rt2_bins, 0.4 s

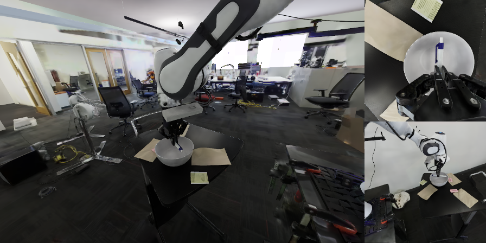R 662 51 91, -2 0 -100, 59 81 -1, 9. Camera 415 450 401, 42 -81 -42, -90 -44 -5

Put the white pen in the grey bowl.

0 128 128 110 128 128 128 255
